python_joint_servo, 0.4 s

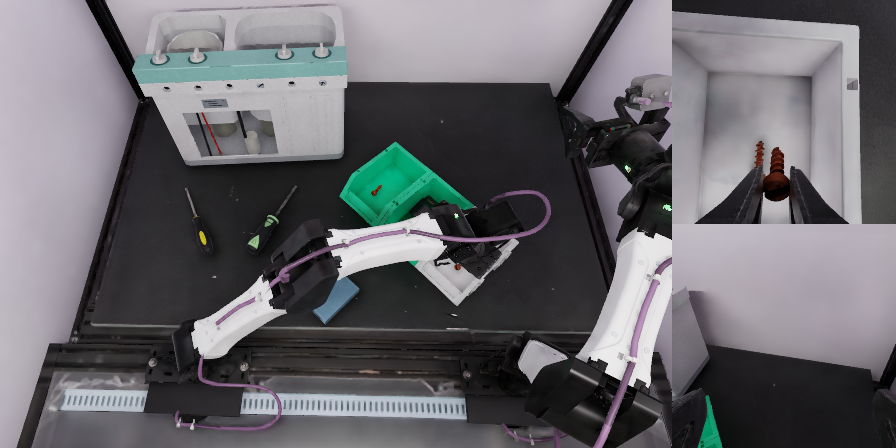R joints -28 61 68 -22 -42 -9, 335 -353 404, 95 26 -19, 26 -96 -1, 86. L joints -69 141 128 -49 -9 -23, 232 -238 90, 31 -38 -87, -71 -70 5, 13. Camera -176 22 955, 47 3 -88, 4 -100 -1
right.servo_j([-0.481, 1.064, 1.183, -0.377, -0.740, -0.157])
right.gripper.move(0.086)
left.servo_j([-1.204, 2.465, 2.230, -0.848, -0.166, -0.395])
left.gripper.move(0.013)

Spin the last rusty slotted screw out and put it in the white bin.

left.servo_j([-1.197, 2.561, 2.317, -0.877, -0.143, -0.372])
left.gripper.move(0.000)
